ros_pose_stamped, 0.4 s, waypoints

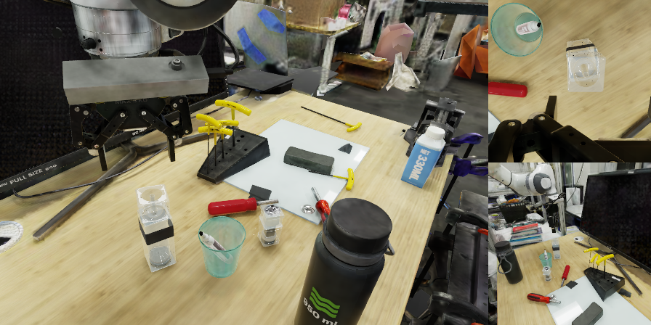R 644 344 203, 4 -1 -100, 58 81 1, 88. Camera 315 591 472, 44 -71 -55, -83 -56 6
pose: {position: {x: 0.6443, y: 0.3442, z: 0.2034}, orientation: {x: 0.306, y: 0.952, z: 0.001, w: 0.019}}
gripper: {position: 0.0880}

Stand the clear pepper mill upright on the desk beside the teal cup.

pose: {position: {x: 0.6344, y: 0.3442, z: 0.2065}, orientation: {x: 0.302, y: 0.953, z: 0.000, w: 0.006}}
gripper: {position: 0.0878}
